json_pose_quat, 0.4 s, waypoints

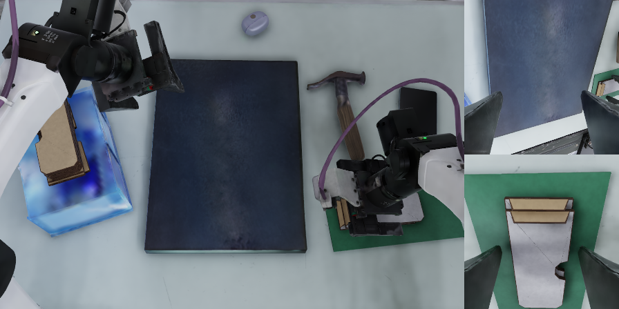R 255 -242 24, -4 33 -94, 99 11 -1, 83. L 395 138 198, 42 -35 -84, 12 -89 44, 84. Camera -4 2 880, 39 1 -92, 2 -100 0
{"right": {"position": [0.255, -0.242, 0.024], "rotation": [0.128, -0.658, -0.734, -0.111], "gripper": 0.083}, "left": {"position": [0.395, 0.138, 0.198], "rotation": [0.207, 0.952, 0.106, 0.199], "gripper": 0.084}}

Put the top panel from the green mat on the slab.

{"right": {"rotation": [0.128, -0.658, -0.734, -0.110], "gripper": 0.084}, "left": {"position": [0.414, 0.099, 0.182], "rotation": [0.267, 0.939, 0.083, 0.199]}}
